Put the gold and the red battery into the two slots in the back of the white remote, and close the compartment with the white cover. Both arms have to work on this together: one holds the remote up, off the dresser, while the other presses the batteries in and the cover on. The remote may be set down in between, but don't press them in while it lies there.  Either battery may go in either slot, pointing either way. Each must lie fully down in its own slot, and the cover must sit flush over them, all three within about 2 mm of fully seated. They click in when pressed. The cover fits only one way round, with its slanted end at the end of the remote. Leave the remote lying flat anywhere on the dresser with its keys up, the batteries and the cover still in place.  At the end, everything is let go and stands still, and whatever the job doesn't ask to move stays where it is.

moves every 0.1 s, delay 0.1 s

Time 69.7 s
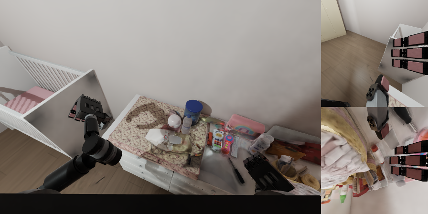C546 R638696307465586536542480588055e675615193 L403645355509591540591508460061e391645272 E500548

hold
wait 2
R497501501e497503499
R491503503501502500500e489512497
R483505506502504500500e478522495
R473508508503506501500e467530493
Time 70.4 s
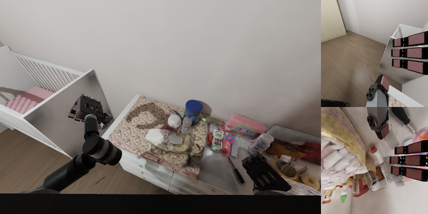C546 R635697308467586538544478587055e670618192 L403645355509591540591508460061e391645272 E500548

R466509508503508501500e456535493
R460508509502508501500e447536492
R457507509501509502500e439534493
R455506508501510502500e433530494
R452504507500510502500e430525496
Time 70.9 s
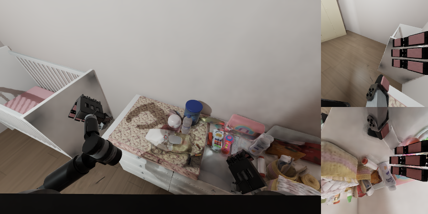C546 R616701313474585546557475578055e644635188 L403645355509591540591508460061e391645272 E500548

R452502507498509502500e430518498
R456500506497508502500e434511499
R460498504497506502500e441506500
R465497504498505503500e451502501
R475497503498504502500e464500502
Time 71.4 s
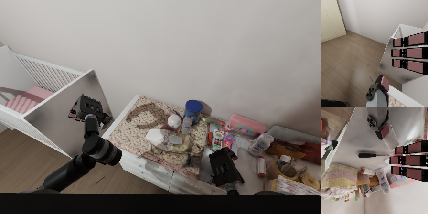C546 R595701316479586547567477571055e611643188 L403645355509591540591508460061e391645272 E500548

R485498501e479499501
R495500500e493500500
hold
hold
hold
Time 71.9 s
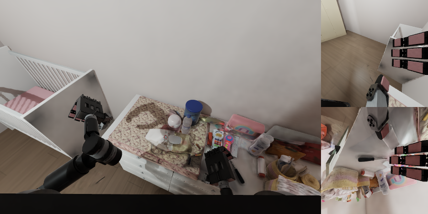C546 R588700317479586546570480569055e602643189 L403645355509591540591508460061e391645272 E500548

hold
R500506500
R500512500
R499513500
R499513500
R500510500
R500508500
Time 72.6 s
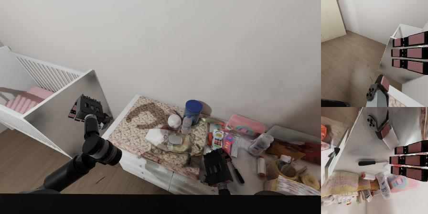C547 R589707315479586546570480569055e607647190 L404647353509591540591508460061e392647270 E500548

R500508500
R500504500500501500528
R500501500500501500528
R498491499500500500507
R498481497
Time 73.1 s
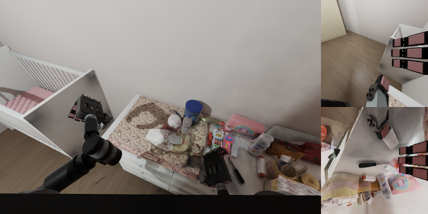C547 R589709315480586546570480569083e607647191 L404647353509591540591508460061e392647270 E500548

R499472498500500500511
R501466501500500500511
R502465501500501501513
R502465500500501501510
R501482500
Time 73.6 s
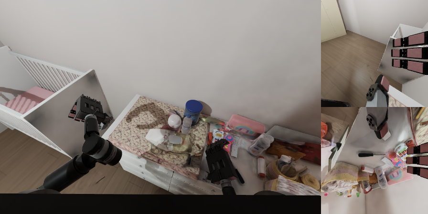C546 R587690317481587546569479569102e593638184 L403645355509591540591508460061e391645272 E500548

R500498498
hold
hold
R502500505502507504500
R505499511503514508500
R504497514504514508500
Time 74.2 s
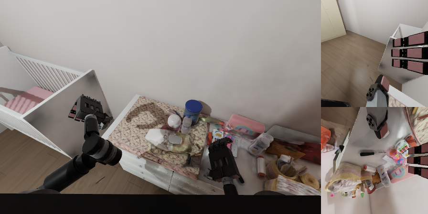C547 R590690316480585548574482564103e590638182 L404647353509591540591508460061e392647270 E500548

R503498512504514508500
R503498513504514507500
R504499513504515508500
R504498513504515508500
R504498512504515508500e492510526
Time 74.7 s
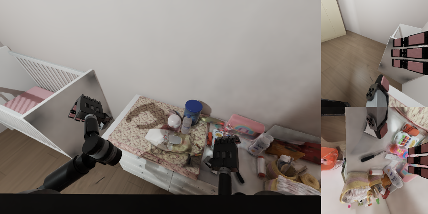C547 R593689323483577561593492536103e584644195 L404647353509591540591508460061e392647270 E500548

R503498512504515509500e495510527
R503498514504514508500
R504498513504514508500
R504498513504515509500
R504498513504515508500e495507532
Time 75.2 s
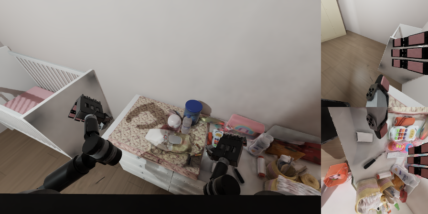C547 R596688329490570571600507507103e577647210 L404647353509591540591508460061e392647270 E500548

R504498513504515508500e501508534
R505498514504514508500
R505498513504514508500
R504498512504515508500
R504498513504515508500e503503537
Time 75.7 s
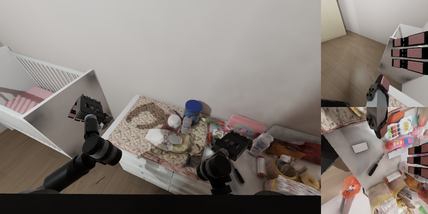C547 R599688336501564577595523479103e573648227 L404647353509591540591508460061e392647270 E500548

R504498513504515509500e509505539
R506496515505515508500
R505498513504515508500
R504498512503515508500
R505498513504515508500e509498536
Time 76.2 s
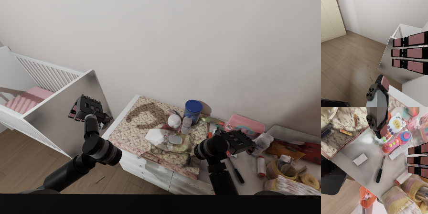C547 R601687341514559579582539457103e572647244 L404647353509591540591508460061e392647270 E500548

R505498513504514508500e515499535
R505497509502507504500
R502499507502507504500
R503500508503511506500
R503498508502509505500e511498522
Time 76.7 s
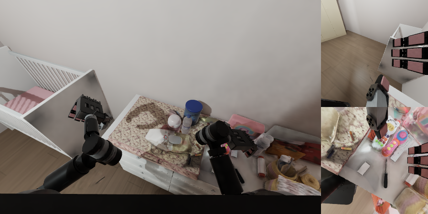C547 R604686347526557578562552442103e575645260 L404647353509591540591508460061e392647270 E500548

R503499507502508505500e515499521
R505498508503508504500
R503499506502508504500
R502499505501507504500
R502499505501506503500e510498514
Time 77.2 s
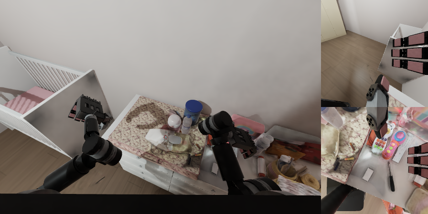C547 R605686350533556576547560435103e578642269 L404647353509591540591508460061e392647270 E500548

R502500505502505503500e512499513
R504499506502505503500
R502500504501505503500
R501499503501504502500
R501499503501504502500
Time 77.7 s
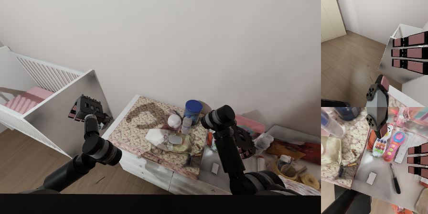C547 R606686353537556574537564433103e581640275 L404647353509591540591508460061e392647270 E500548

R501500503501503502500e509500508
R501500502500502501500e511501507
R503499502500502501500
R501500502501503502500
R501500502501503501500
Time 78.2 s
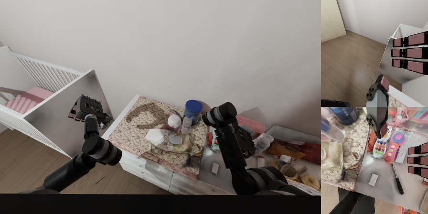C547 R607685354539557572531566431103e584640279 L404647353509591540591508460061e392647270 E500548

R501500502501502501500
R501500503501503502500
R501500502500503502500e508498508
R501500502500502501500e509499507
R503499503501503501500
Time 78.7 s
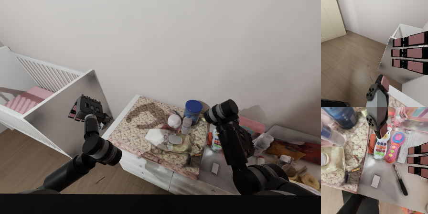C547 R607686355542557571525568431103e585638281 L404647353509591540591508460061e392647270 E500548

R501500502501503502500
R501500502501502501500
hold
hold
hold
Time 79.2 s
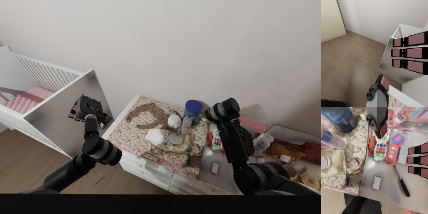C547 R608685356543557570522569431103e586638283 L404647353509591540591508460061e392647270 E500548

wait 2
R500501501
R500502501
R500503501
R500503501500501501500
R500502501
R500502501
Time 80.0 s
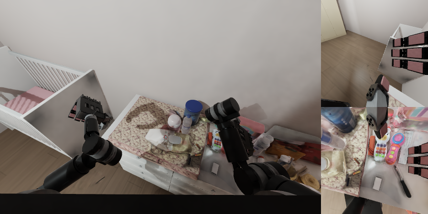C547 R608686356543557570520569431103e587637283 L404647353509591540591508460061e392647270 E500548

R500503501
R500503501e506500503
R500502501e506500504
R501502501
R500503501
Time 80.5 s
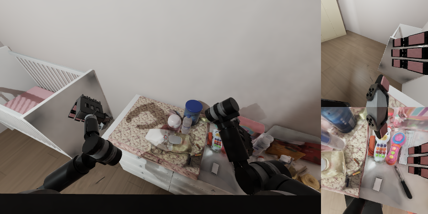C547 R608687357543557570520569431103e588637284 L404647353509591540591508460061e392647270 E500548

R500502501
R500502501
R500502501
R500502501
R500503501
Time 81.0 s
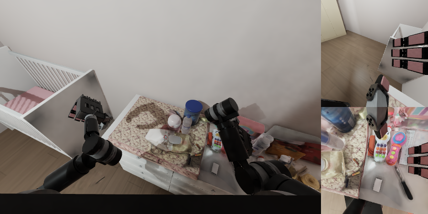C547 R608688357543557570520569431103e588637284 L404647353509591540591508460061e392647270 E500548

R500503501
R500502501
R500502501e505499504
R500503501500501500500e505499504
R501502501
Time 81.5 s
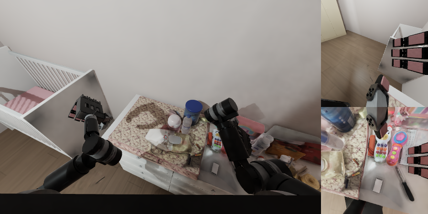C547 R608690357544557570520569431103e589637285 L404647353509591540591508460061e392647270 E500548

R500502501
R500503501
R500502501
R500502501
R500503501
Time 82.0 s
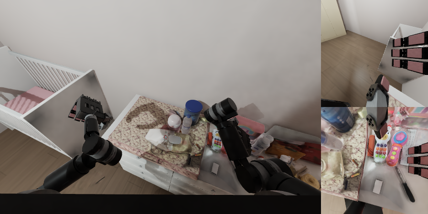C547 R608691358544557569520569431103e589637286 L404647353509591540591508460061e392647270 E500548

R500503501
R500502501
R500502501
R500503501
R500503500
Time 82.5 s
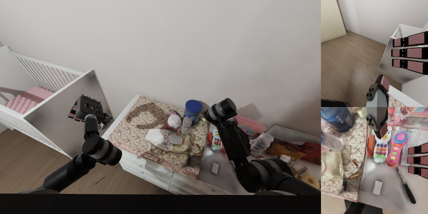C547 R608692358544557569520569431103e589637286 L404647353509591540591508460061e392647270 E500548

R500502500
R500502501
R500503501
R499502501
R499502500e504499504
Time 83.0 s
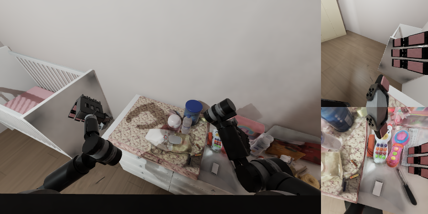C547 R608693358544557569520569431103e589637286 L404647353509591540591508460061e392647270 E500548

R500502500e505499504
R502502501
R500503500
hold
R500502500
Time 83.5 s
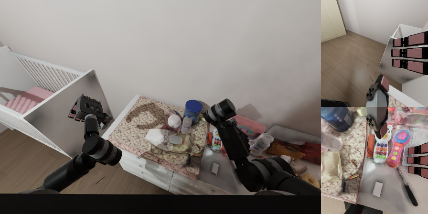C547 R608694359544557569520569431103e591637287 L404647353509591540591508460061e392647270 E500548

R500503500
R500503500
R500500500
R500500500
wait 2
R500502500
R500502500
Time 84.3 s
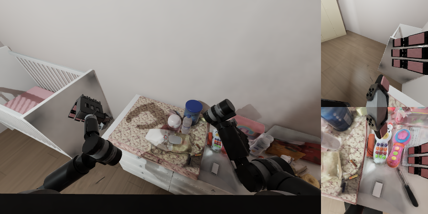C547 R608695359544557569520569431103e591637286 L404647353509591540591508460061e392647270 E500548

R500503500
R500503500
R499503500
R499502500
hold
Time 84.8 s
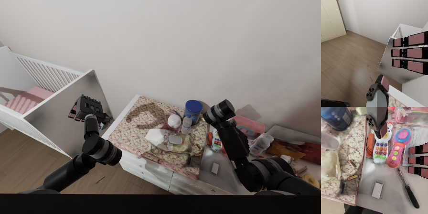C547 R608696359544557569520569431103e591637286 L404647353509591540591508460061e392647270 E500548

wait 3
R500500500500500499500
hold
R500500494
R501500490499498499500
R502501490
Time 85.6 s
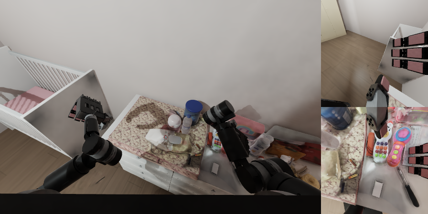C547 R608696357544557570521569431103e590638285 L404647353509591540591508460061e392647270 E500548

R502501491500499500500
R502501492
R502501492500499500500
R501500493
R501500494500499500500
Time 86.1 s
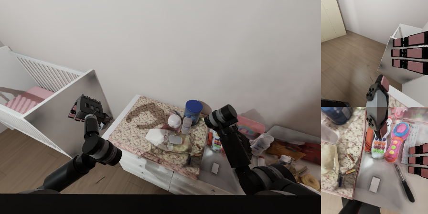C547 R609696353542557570522569431103e592642280 L404647353509591540591508460061e392647270 E500548

R501501494
R502501494500499499500
R501501496
R501501497
R501500496500499500500
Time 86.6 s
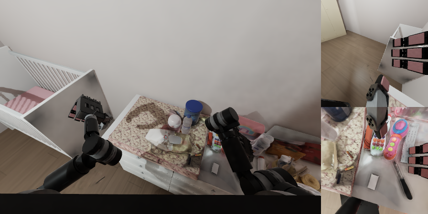C547 R609696350541557571524569431103e593644277 L404647353509591540591508460061e392647270 E500548

R501500496
R501501497
R500501497
R500500497
R501500498
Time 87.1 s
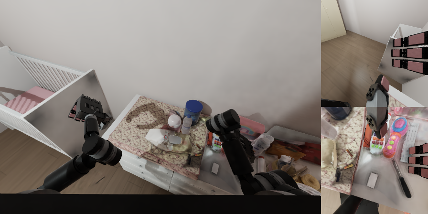C547 R609696348541557571524569431103e593645275 L404647353509591540591508460061e392647270 E500548

R501501498500499500500
R500501497
R500500497
R501500498
R501501498
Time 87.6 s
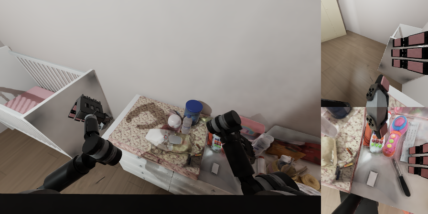C547 R610696347540557572525569432103e594646274 L404647353509591540591508460061e392647270 E500548

R500501498
R500500498500499500500
R501500497
R501501498
hold
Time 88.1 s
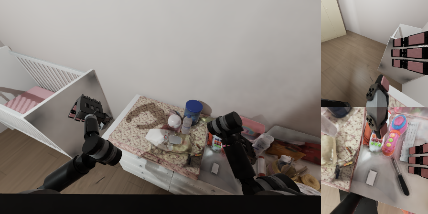C547 R610696346539557572525569432103e594646272 L404647353509591540591508460061e392647270 E500548

hold
hold
hold
R501501495500499500500
R502501490501498500500
R502501489501498500500
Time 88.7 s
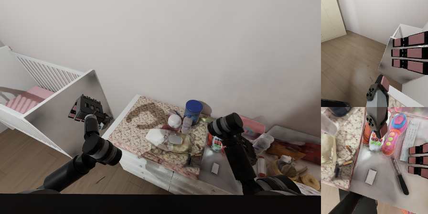C546 R609694345539557573526569432103e593646272 L403645355509591540591508460061e391645272 E500548

R501501490500498500500
R501501492
R502501493500499500500
R502501493
R501501494500499499500
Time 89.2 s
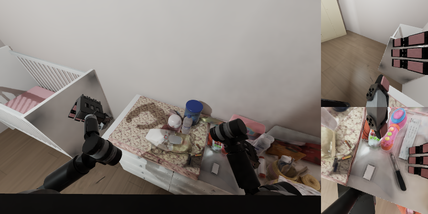C546 R609694341536557574528569433103e595648266 L403645355509591540591508460061e391645272 E500548

R501500494
R501500495500499500500
R501501496
R501501496
R501500497
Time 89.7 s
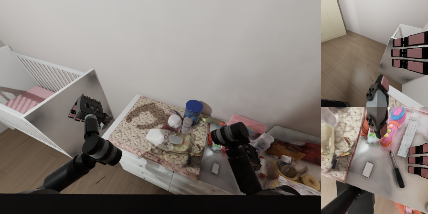C546 R610695338536556574529569434103e596650263 L403645355509591540591508460061e391645272 E500548

R500500497500499500500
R500500497
R501500497
R501500497
R500501498
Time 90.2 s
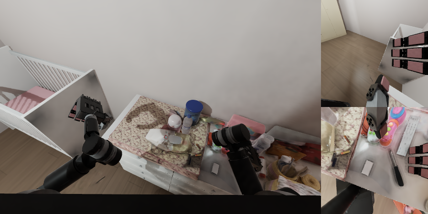C546 R610695336535557575530569434103e596650262 L403645355509591540591508460061e391645272 E500548

R500501498500499500500
R501500498
R501500498
R500500498
R500500498
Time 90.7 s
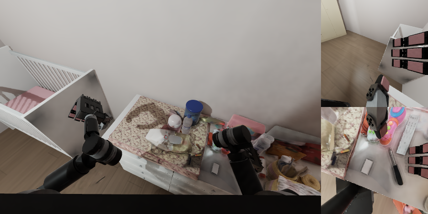C546 R610695335534557575530569434103e597651260 L403645355509591540591508460061e391645272 E500548

R501501498
R501501497500499500500
R500500497
hold
hold
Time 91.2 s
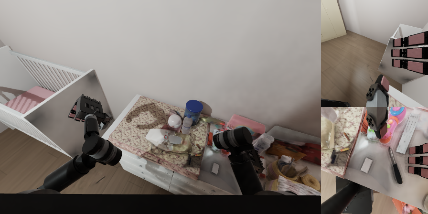C546 R610695334534557575531569435103e598651258 L403645355509591540591508460061e391645272 E500548

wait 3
R501501494500499500500
R503501488500498500500
R503501486500497500500
R501501492
R502501492
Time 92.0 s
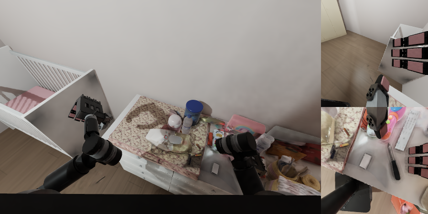C546 R611695329531557576533569435103e600653254 L403645355509591540591508460061e391645272 E500548

R502501489500498500500
R502501487
R503501486500498500500
R502501487500497500500
R502501488
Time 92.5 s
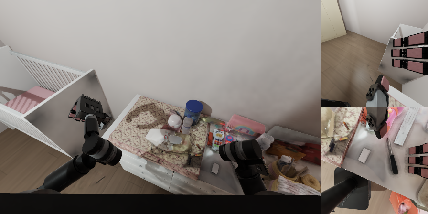C546 R612695323528557577535569437103e602654248 L403645355509591540591508460061e391645272 E500548

R502501492
R501493497
R500486500
R500484501500499500478
R500483501500499500478
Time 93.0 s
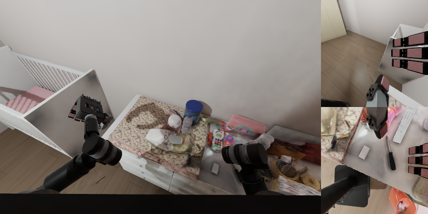C546 R613691320527557577536569437092e603655246 L403645355509591540591508460061e391645272 E500548

R500482501501500500480e493499504
R500482501501501500478e492499504
R499491501
R499498501
hold
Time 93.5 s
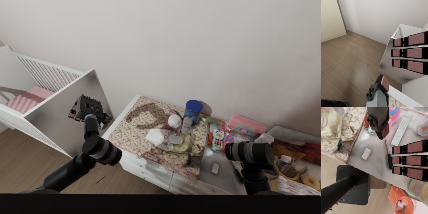C546 R613684320527557578536569437059e601654248 L403645355509591540591508460061e391645272 E500548

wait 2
R499501506500500500515
R497502512500500499515
R496502513
R496502513500501499500
R497502513500501498500
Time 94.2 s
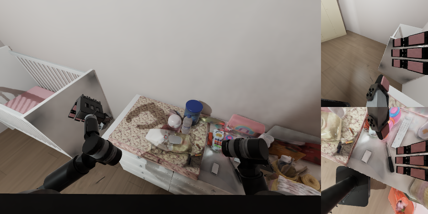C546 R612685325529556578536568437074e599653252 L403645355509591540591508460061e391645272 E500548

R496501513
R496501513500501499516
R497502513500501498516
R497502513
R496502512500501499500
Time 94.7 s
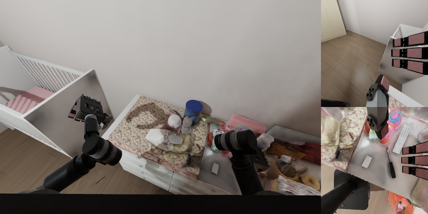C546 R610686332531555577538567436089e596651258 L403645355509591540591508460061e391645272 E500548

R496502511
R497501511499501499500
R498501509
R498501508500500499515
R498501507500500499515
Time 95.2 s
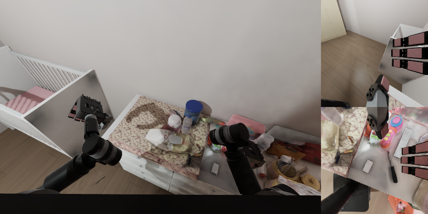C546 R608686337534555576538566435095e594649264 L403645355509591540591508460061e391645272 E500548

R498501507
R498501506
R498501505500501499500e493498503
R499500505e493497503
R498501505
